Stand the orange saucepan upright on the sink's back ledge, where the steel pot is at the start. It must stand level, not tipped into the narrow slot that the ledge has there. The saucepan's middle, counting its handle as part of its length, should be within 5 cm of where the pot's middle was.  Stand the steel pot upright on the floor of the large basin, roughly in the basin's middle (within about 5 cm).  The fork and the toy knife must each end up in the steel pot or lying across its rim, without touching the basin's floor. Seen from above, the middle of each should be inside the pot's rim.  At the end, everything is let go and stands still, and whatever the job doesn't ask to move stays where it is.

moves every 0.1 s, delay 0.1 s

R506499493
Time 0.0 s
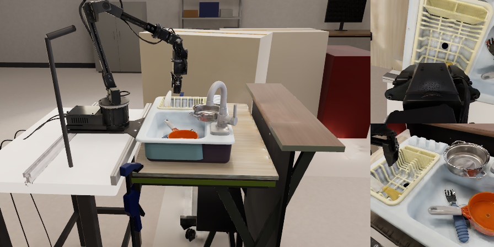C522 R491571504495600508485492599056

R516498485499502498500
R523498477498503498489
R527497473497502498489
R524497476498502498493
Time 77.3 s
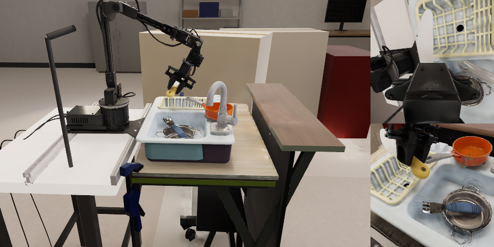C522 R489565480454588512416452526022

R500502477493509497490
R501503469490512497490
R500503476493509498490
R500503477493509498490
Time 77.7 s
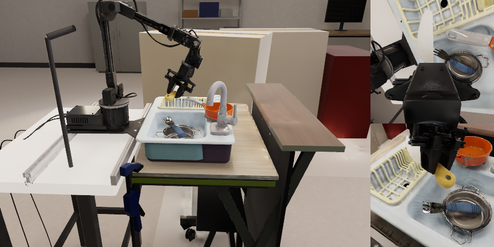C522 R489566469458590507420459543022

R501504469490512497490
R501508468488514497490
R500512470488515497490
R500520478494508498490
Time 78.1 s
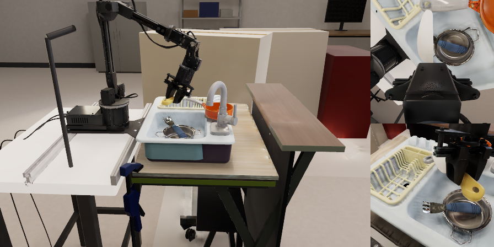C522 R489567458463593499427471562022

R500528481498503500490
R499532490
R497531497
R497526500
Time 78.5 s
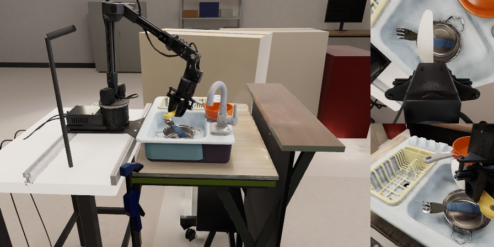C522 R491576451466594497430477567022

R497517500
R497515500
R498515500
R497515500
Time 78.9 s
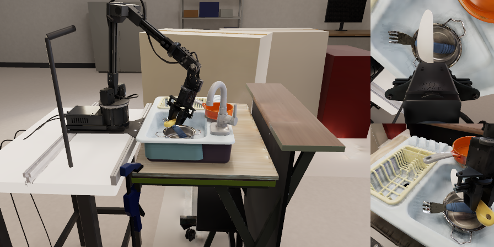C522 R491582451466594497429476567022

R497513500
R497512500
R497509500
R497509500
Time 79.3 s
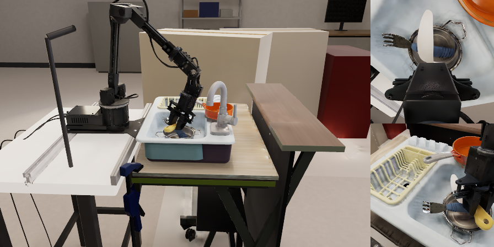C522 R491585451465594497430476567022

R498510500
R497510500
R497507501500500501514
R497505501500501501512
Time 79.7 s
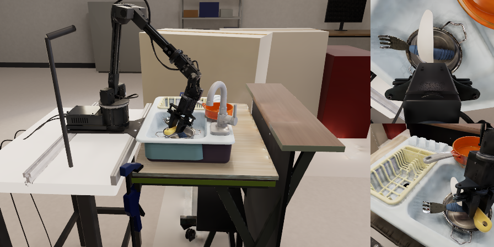C522 R491587451465594497430476567022

R498504500501500501510
R498504500
R498504501
R498504501
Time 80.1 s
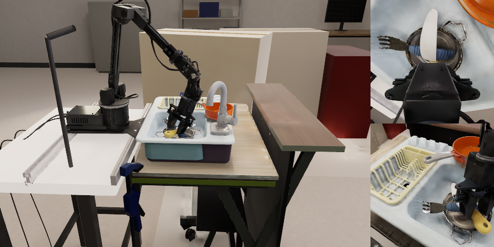C522 R491588451465594497430476568032

R498503500
R499502500
hold
hold
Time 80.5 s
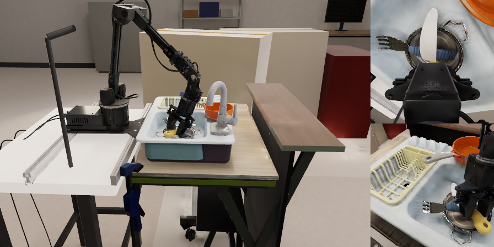C522 R491588451464593497430476568032

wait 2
R500492500
R500484500
R500473499499500499513
R501464499499500499513
R502465499499500498518
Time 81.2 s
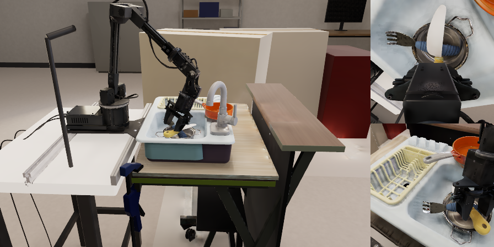C522 R489583452462592498432473568041

R504469499500500498512
R503481499500500499506
R503491499
R501496500
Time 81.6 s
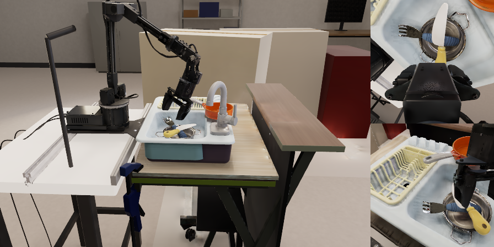C522 R489575451462592497431474568055

R501496499
R501496499
R501496499
R501498500
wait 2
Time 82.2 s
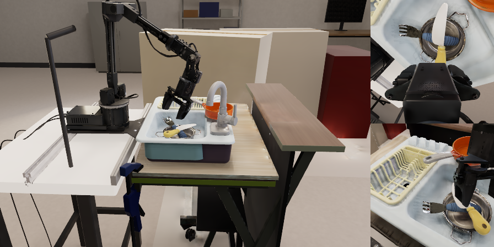C522 R489574451462593497431474568055

hold
hold
hold
hold
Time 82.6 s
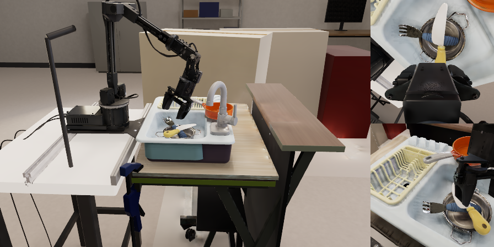C522 R489574451462593497431474568055

hold
hold
hold
hold
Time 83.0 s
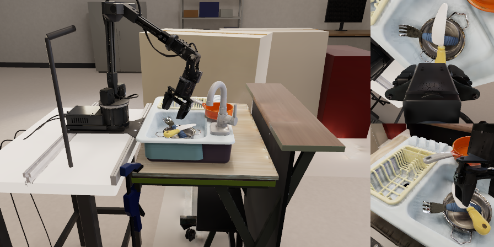C522 R489574451462593497431474568055

hold
hold
hold
hold
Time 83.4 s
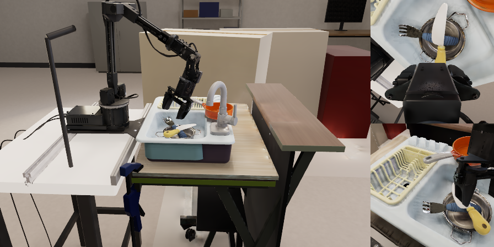C522 R489574451462593497431474568055

done
